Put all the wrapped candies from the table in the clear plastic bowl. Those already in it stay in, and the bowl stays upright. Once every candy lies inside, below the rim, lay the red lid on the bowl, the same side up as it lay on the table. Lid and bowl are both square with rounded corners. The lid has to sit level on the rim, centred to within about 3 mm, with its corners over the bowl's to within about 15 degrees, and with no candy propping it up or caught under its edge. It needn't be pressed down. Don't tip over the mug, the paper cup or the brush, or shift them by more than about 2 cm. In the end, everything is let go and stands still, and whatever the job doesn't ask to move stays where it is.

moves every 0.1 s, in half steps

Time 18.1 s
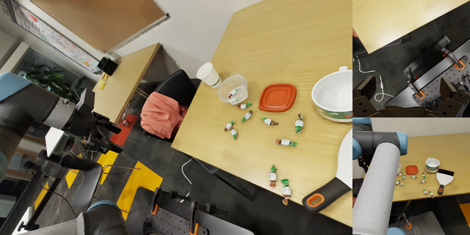C537 R385560314499600499545500411085

R510494505
R541476519
R585454540
R632436557
R669430565
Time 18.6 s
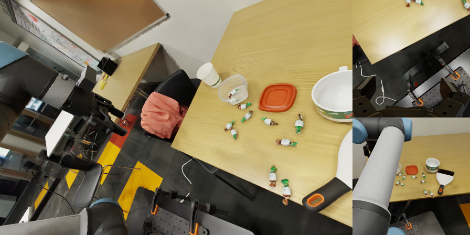C537 R397553320499600499545500411085

R700432562
R718442554502500499500
R725456540
R714472526
R689486513
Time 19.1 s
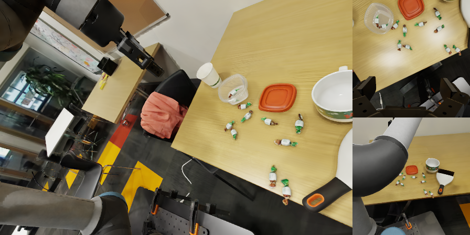C537 R450539332500600501545500411085

R649498504
R595504497
R543504496
R510504497
R499504498
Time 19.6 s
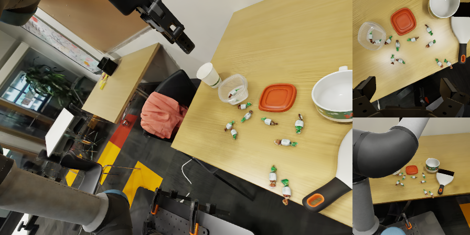C537 R466539332500600500545500411085

R499504498
R499504498
R499504498
R500504500
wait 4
R502508501
R509526510501498498500
R518554520
R524584531503496495500
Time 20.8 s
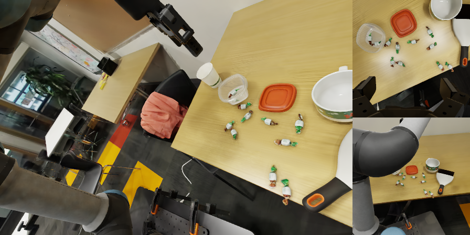C537 R468545334501600501546500411085

R528610538503494495500
R525630543505492494500
R521646544505492494500
R513658542504492493500
R503664539504490493500
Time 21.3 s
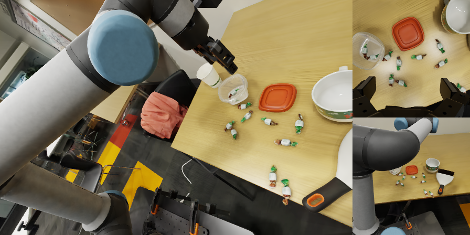C537 R473577343505600504551501414085

R492666536504490493500
R479662529504490493500
R469654522504490493500
R462640513504490493500
R459624508505492494500
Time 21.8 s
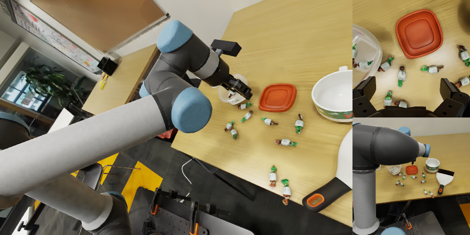C537 R468611348511599508557500418085

R459604504505492494500
R463584501503494495500
R469560501503494495500
R479536500
R490516501
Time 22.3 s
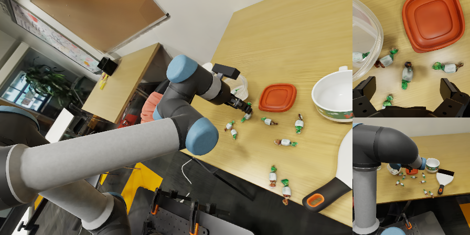C537 R461626348513599510560500420085

R496504501
hold
hold
hold
R497500503500504500460
R494500502500506500460
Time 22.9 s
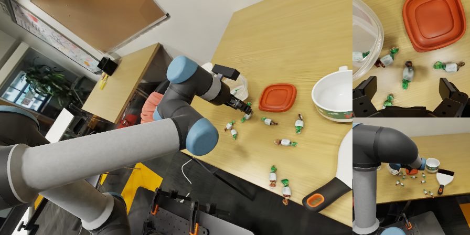C537 R460627348513599510560500420075

R496500501500506500460
R498500501500502500471
R500510500500500500485
R500522500
R500532500
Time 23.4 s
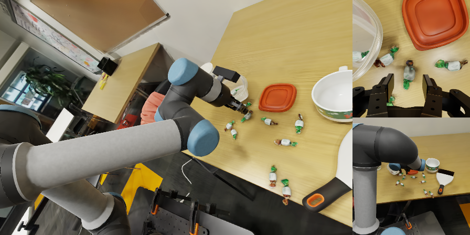C537 R460629348513599510558500419039

R500532500
R500530500
R500530500
R500532500
R499534498
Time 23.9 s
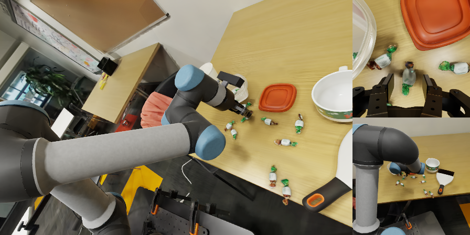C537 R460636348513599510558500419039

R499534498
R499530498
R500518500
R500508500
hold
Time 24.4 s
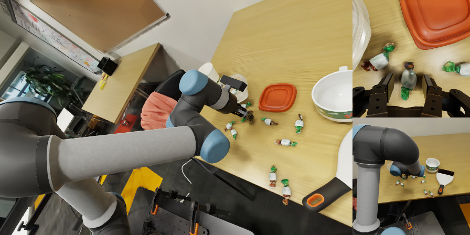C537 R460641348513599510558500419039

hold
R502500501500500500491
R502500501500500500491
R502500501500500500462
R502500499500500500470
R502500499500500500472
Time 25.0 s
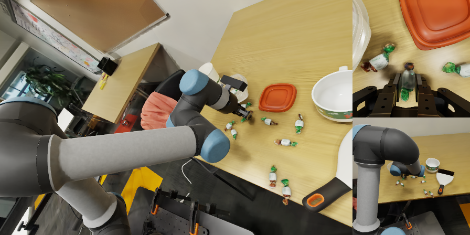C537 R460641348513599510558500419018

R502498499500500500482
R502486501500500500482
R502476499500500500482
R502464499
R500462500
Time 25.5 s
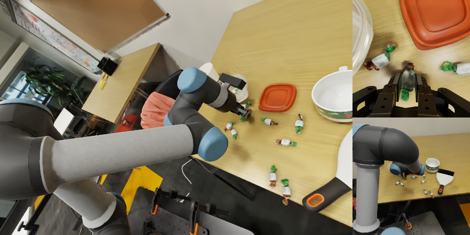C537 R460637348513599510558500419018

R502460501
R502460501
R502462501
R502462501
R502462501
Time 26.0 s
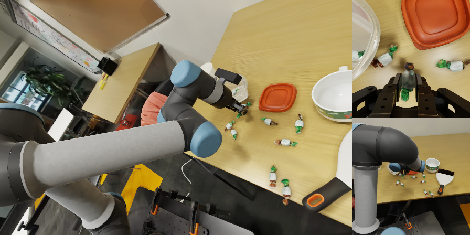C537 R460631348513599510558500419018

R502458501
R502458501
R502458501
R502458501
R502460501
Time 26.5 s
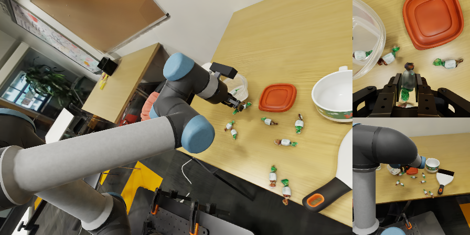C537 R460623348513599510558500419018

R502472501
R502484501
R502492501
R502492501
R502494501
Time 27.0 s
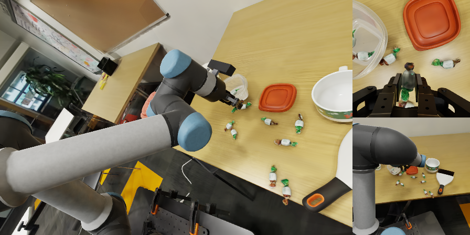C537 R460621348513599510558500419018

R500496500
R500498500
hold
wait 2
R500500513499498502490
R495496547494490508490
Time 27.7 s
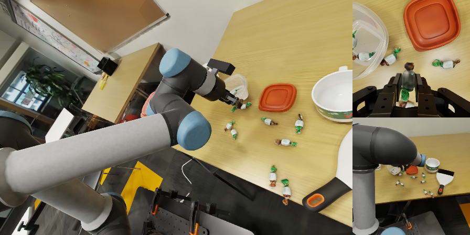C537 R460620349512599510559500419018

R486492588488482514490
R475488614485476519490
R467488608484476517490
R473492577489482514490
R484500536493490506490
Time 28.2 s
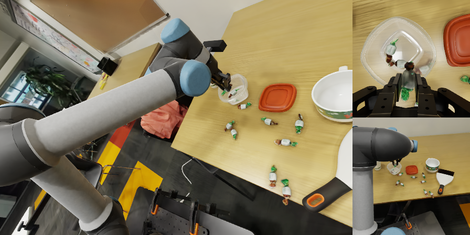C537 R455616370501600501571500429018

R494504508
R498506499
R498506501
R498506501
R498506501
R498506499
R498504499
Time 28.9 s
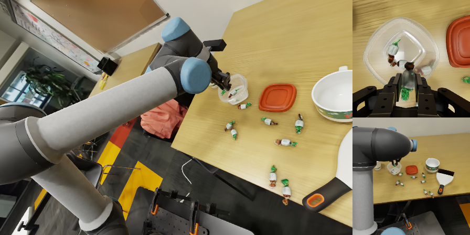C537 R455617370500600500571500430018

hold
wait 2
R505506509
R510510518
R511520522
R510524518
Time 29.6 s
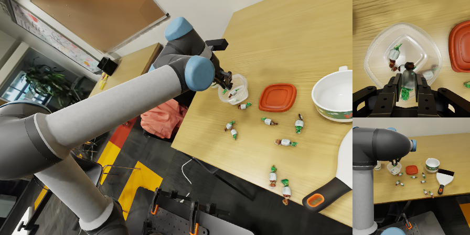C537 R456619373500600500571500430018

R509528516
R508516512
R505518511
R505522509
R505530511
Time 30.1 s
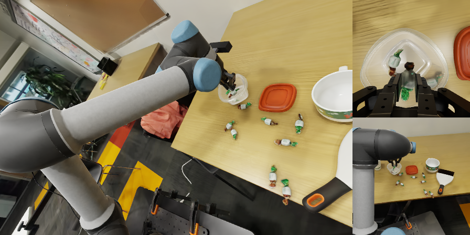C537 R457625375500600500572500430018

R507530510
R504518507
R504520505
R503522503
R504532505
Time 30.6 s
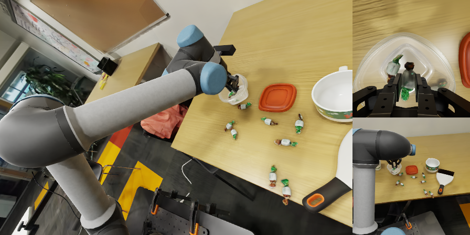C537 R458631376500600500572500430018

R503530503
R501520502
R500512500
R500506500
R500504500
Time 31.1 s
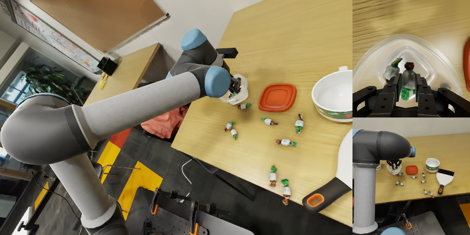C537 R458634377500600500572500430018

R500502500500502500514
R502500499500502500511
R502498499500500500511
R502496499
R502484499
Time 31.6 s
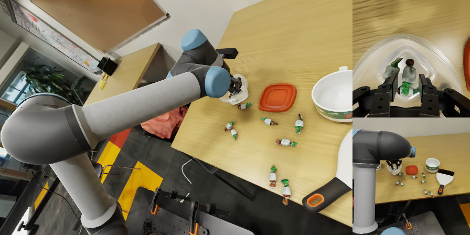C537 R458634376500600500572500430029

R502472499
R503462497
R505460496500502500515
R508458493502502499515
R509458495502500499513
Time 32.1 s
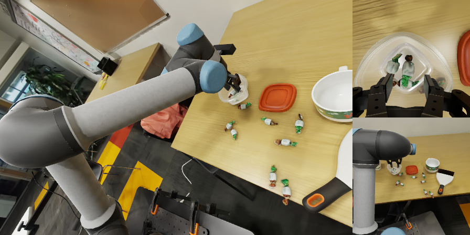C537 R458628375499600500571500430044

R510460493
R512462490
R513460488
R512460486
R514462485
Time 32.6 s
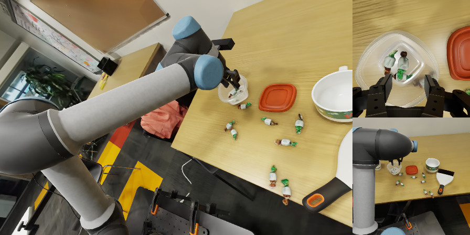C537 R460622373499600500572501430044

R516462485
R512472490
R507480496
R504490499
R504490499
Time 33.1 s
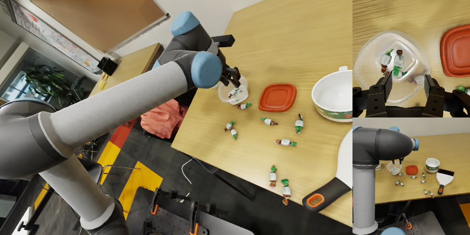C537 R461618371499600500571501430044

R502492499
R500496500
hold
hold
hold
R511504488
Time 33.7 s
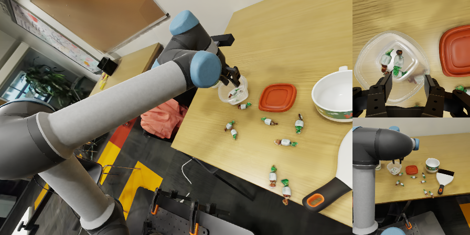C537 R462618371499600500571501430044

R544514458504496499500
R585526412509492495500
R618538369513486494500
R628542339514484492500
R621542324514482490500
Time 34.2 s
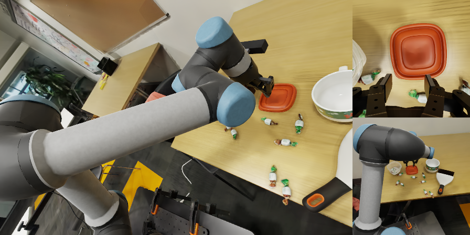C537 R483624347503600508577503437044

R600538331511484486500
R574530357509486487500
R543518406505492490500
R518508455503496497500
R503502489
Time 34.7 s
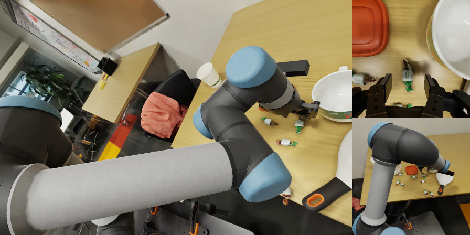C537 R496629323510599514582500443044

hold
hold
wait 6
R496514499500494500495
R493526498500488500495
R493536496500484500500
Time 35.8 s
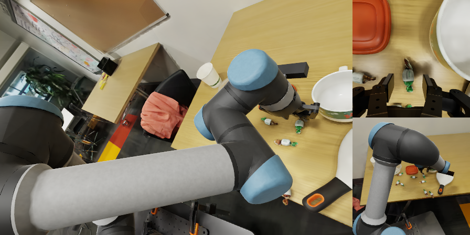C537 R495631323509599515585500447039

R494536495500484500500
R497526497500488500500
R497524497
R497526497
R499532496
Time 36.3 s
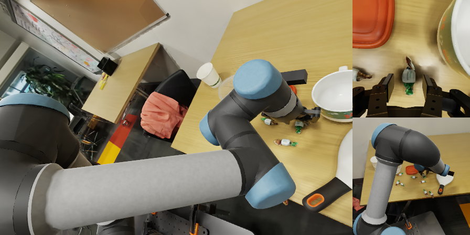C537 R494637322508598515588500452039

R499530498
R499526498
R499516498
R499508498
R500504500
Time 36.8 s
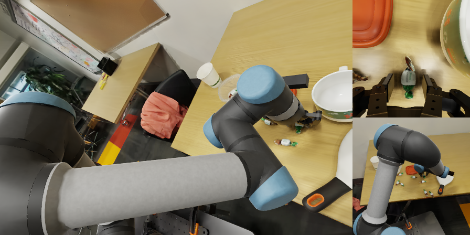C537 R494640322508598515588500452039

hold
R500504500500500500491
R501502502500500500491
R501500502500500500462
R501500502500500500470
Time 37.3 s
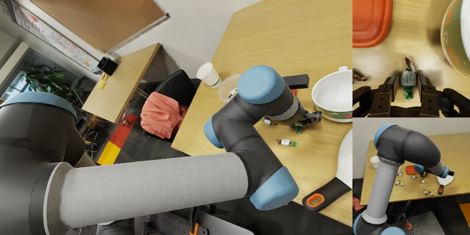C537 R494641322508599515588500452022

R501500502500500500472
R501500502500500500484
R500488500500500500484
R500476500500500500484
R500466500
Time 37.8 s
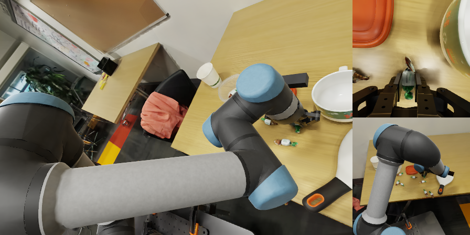C537 R494639322508599515588501452016

R502462501
R502460501
R502468501
R502480501
R502490501
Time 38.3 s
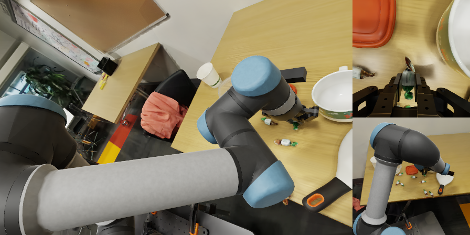C537 R494634322507599515588501452016

R502492501
R502492501
R502492501
R502494501
hold
hold
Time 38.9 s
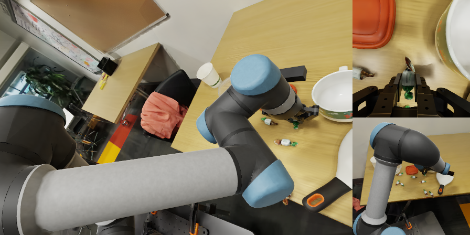C537 R495633322508599515588500452016

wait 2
R490492524499500502490
R460472585493502506490
R415442663488502510490
R369418714483502511490
R340406719480500510490
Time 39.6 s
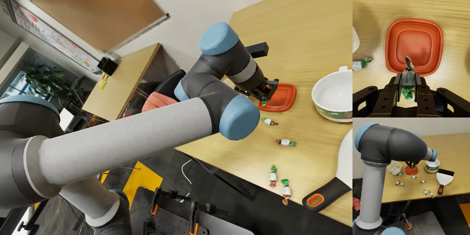C537 R478622351502600508587502451016

R338412686481500508490
R379436621486500502490
R441468553494500500490
R486492510
hold
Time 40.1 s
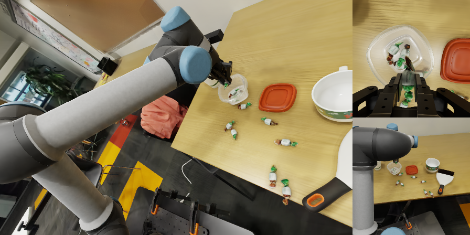C537 R459612371500600500587500451016

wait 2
R501506504
R502512506
R502524508
R502532506
R500538506
R497528505
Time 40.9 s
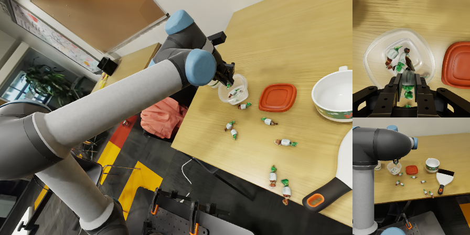C537 R459616373500600500587500451016

R497530503
R499534502
R499542502
R497542503
R496534501
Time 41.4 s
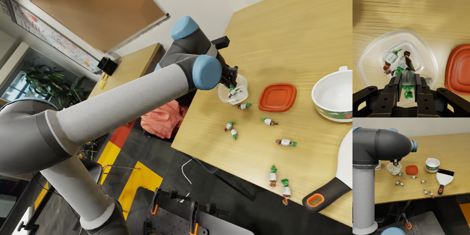C537 R460622374500600501587500451016

R496536501
R498538499
R496544499
R496544499
R498534499
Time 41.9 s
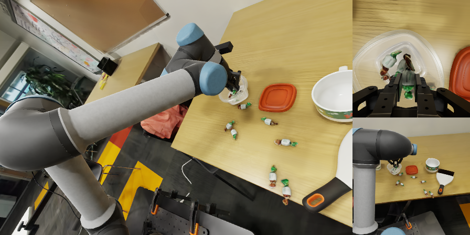C537 R460629374500600501587500451016

R498524499
R497516497
R497516497
R497514497
R498512499499500502514
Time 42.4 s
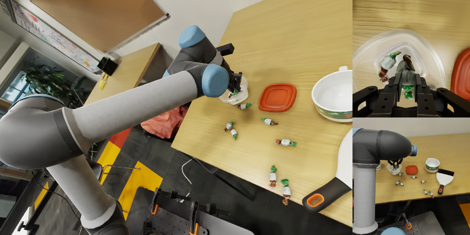C537 R459630374500600501587500451017

R498510499499500502511
R498508499499500502511
R499502498
R499488498
R499476496
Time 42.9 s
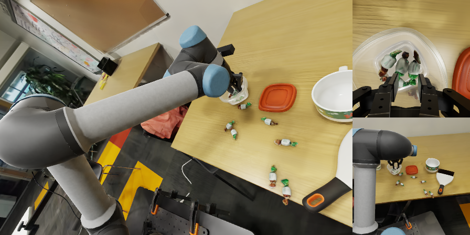C537 R459630374499600500587501451028

R499476498
R503474495
R504470493
R504468493
R502470491
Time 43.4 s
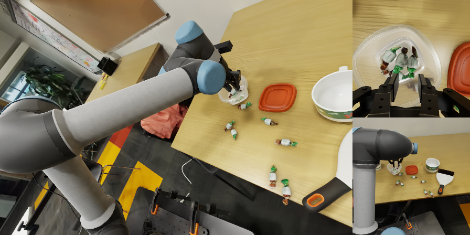C537 R459626372499600500587501451028

R502470487
R502468487
R504468484
R503468482
R504466478
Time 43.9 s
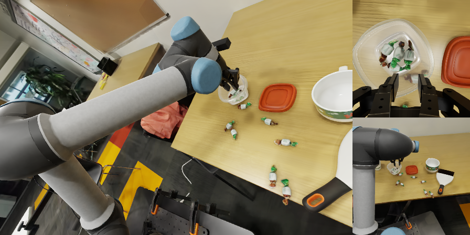C537 R460620369499600500587501451028

R502476487
R500486494
R499494498
R500494500
R500494500
R500494500
R500496500
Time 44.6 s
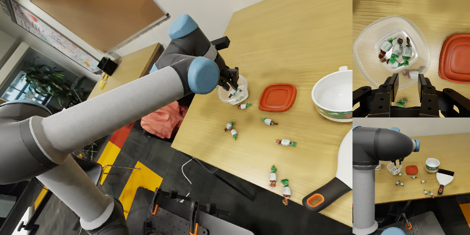C537 R460618368499600500587501451028

hold
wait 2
R512502476
R544514408496502499500
R575530315490502501500
R588544234486502502500
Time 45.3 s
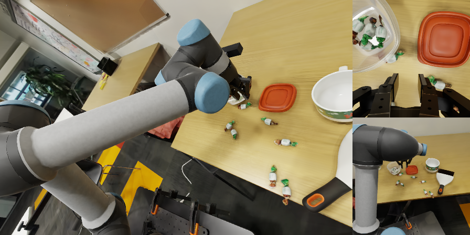C537 R468621347499600496587499451028

R554530309490500503500
R536532291490500503500
R513534269489500505500
R509530293489502505500
R488526324492502507500
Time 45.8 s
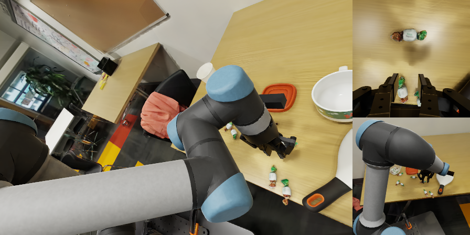C537 R474629299495599488587499450028

R478522350494500508500
R472524348494500508500
R486510431
R497504482
hold
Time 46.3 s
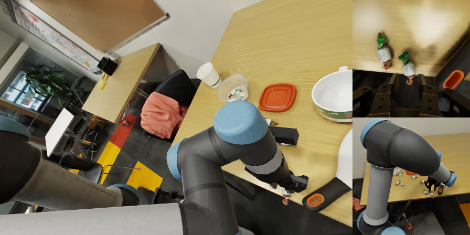C537 R471632278491599486587500450028

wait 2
R499498498500494500500
R498492499500480500500
R495486497502460499500
R495480497500446500500
R493478496500442500500
